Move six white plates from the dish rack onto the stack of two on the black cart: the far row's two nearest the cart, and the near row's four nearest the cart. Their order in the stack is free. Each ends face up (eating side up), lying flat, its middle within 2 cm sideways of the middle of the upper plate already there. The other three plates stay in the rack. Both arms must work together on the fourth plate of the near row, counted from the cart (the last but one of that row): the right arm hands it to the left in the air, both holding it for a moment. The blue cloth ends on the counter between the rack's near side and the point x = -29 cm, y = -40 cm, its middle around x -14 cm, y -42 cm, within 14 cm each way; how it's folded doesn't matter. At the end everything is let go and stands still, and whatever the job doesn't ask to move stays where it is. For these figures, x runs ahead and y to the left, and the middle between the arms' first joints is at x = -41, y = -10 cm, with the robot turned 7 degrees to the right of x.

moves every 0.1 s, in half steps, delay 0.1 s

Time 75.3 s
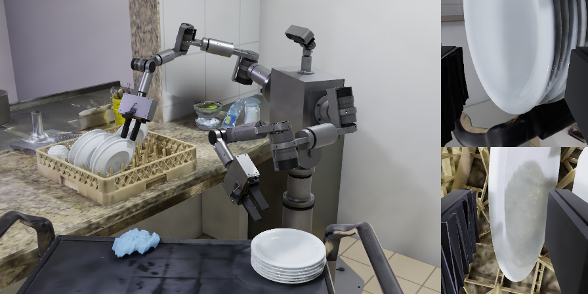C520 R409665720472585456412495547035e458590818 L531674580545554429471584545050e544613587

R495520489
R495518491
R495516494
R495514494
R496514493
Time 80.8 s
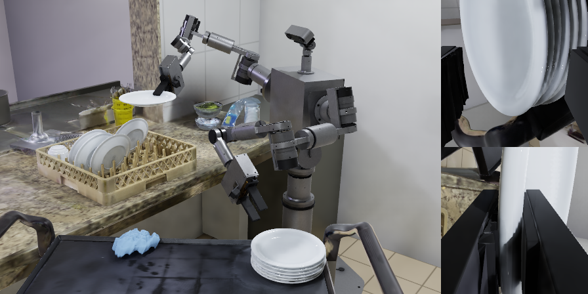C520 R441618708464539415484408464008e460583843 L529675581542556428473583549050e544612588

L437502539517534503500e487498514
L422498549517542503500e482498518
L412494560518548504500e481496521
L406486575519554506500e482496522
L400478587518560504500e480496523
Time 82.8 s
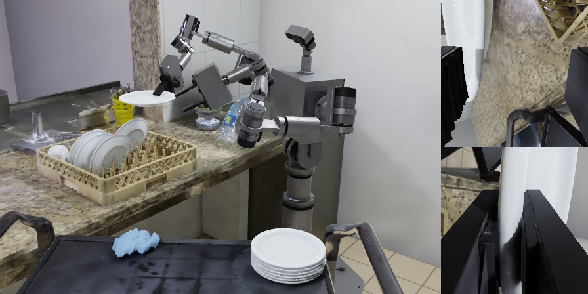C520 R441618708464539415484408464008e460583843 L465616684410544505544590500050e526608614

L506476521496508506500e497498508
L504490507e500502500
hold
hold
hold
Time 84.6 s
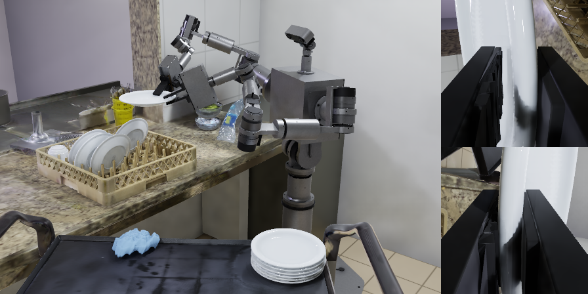C520 R441618708464539415484408464008e460583843 L452618691409540509539592494011e525612617

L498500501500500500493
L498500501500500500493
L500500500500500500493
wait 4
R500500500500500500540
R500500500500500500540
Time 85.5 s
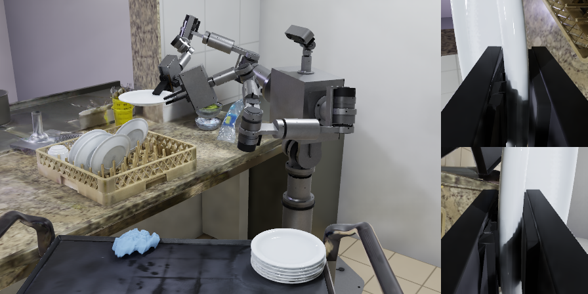C520 R441618708464539415485408464018e460583843 L452618691409540509539592494008e525612617

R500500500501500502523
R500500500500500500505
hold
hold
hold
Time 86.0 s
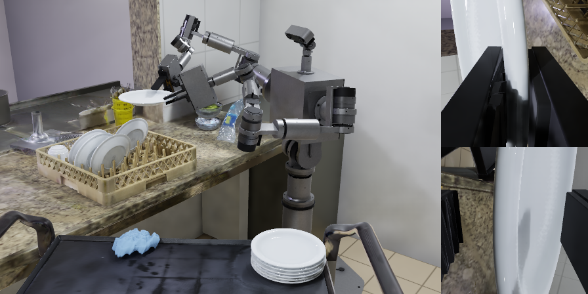C520 R441617708464539415485408464052e460583843 L452618691409540509539592494008e525612617

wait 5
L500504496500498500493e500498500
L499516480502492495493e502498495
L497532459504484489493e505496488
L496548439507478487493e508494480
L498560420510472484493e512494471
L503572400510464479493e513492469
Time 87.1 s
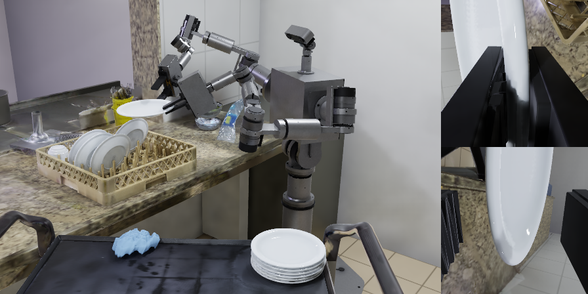C520 R441617708464539415485408464052e460583843 L452626681412547499547588504008e526611614

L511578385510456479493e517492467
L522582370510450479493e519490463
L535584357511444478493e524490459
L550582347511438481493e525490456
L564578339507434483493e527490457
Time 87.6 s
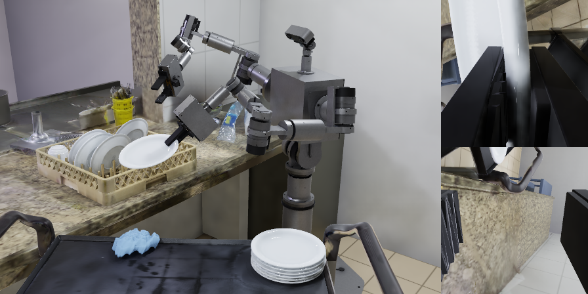C520 R441617708464539415485408464052e460583843 L458649646432565467553575538008e532608604

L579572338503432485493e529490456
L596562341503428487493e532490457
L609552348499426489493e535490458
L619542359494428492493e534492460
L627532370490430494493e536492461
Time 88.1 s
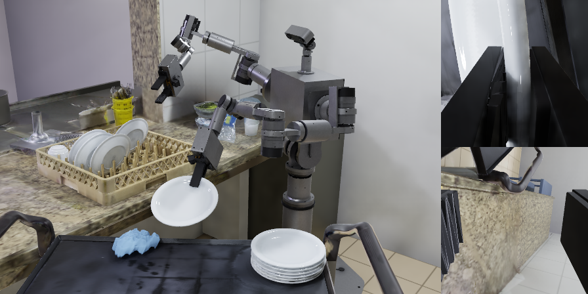C520 R441617708464539415485408464052e460583843 L484666603475572435523570568008e540605593

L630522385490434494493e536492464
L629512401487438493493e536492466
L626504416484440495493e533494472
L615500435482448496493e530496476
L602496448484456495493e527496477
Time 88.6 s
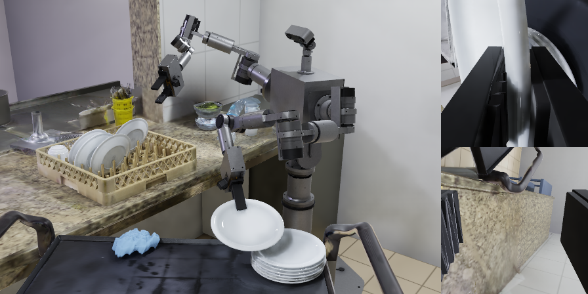C520 R441617708464539415485408464052e460583843 L519669576522563426485578561008e549604584

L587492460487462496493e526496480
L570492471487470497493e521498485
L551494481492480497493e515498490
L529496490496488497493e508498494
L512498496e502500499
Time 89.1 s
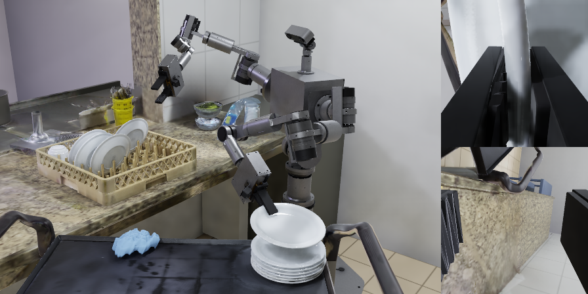C520 R441617708464539415485408464052e460583843 L538668568545554429472584546007e555603580

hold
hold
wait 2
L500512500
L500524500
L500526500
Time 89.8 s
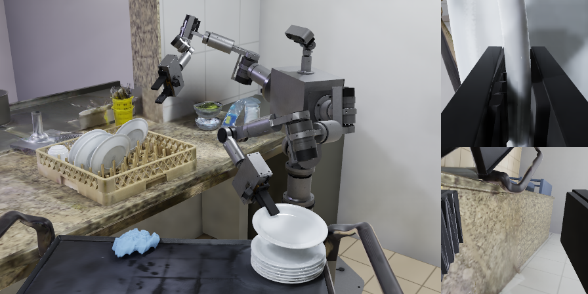C520 R441617708464539415485408464052e460583843 L539669568546554429471584545007e555603579

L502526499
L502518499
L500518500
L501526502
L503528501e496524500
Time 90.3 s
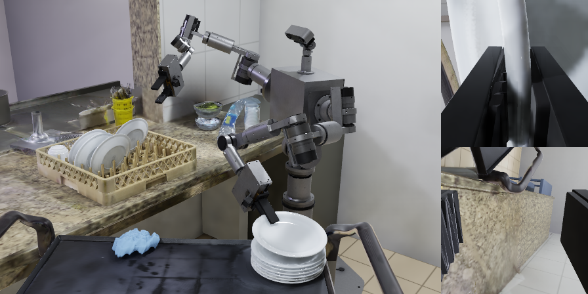C520 R441617708464539415485408464052e460583843 L539675568546554429471584545007e553606580

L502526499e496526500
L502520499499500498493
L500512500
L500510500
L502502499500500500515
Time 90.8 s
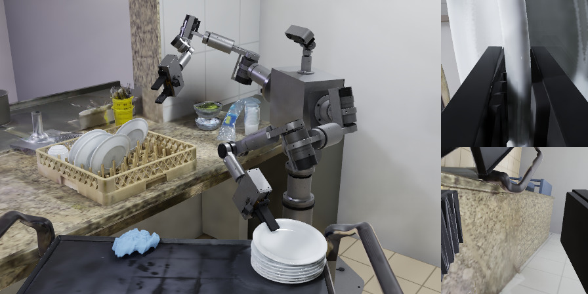C520 R441617708464539415485408464052e460583843 L539681568546553429472585545007e553610580

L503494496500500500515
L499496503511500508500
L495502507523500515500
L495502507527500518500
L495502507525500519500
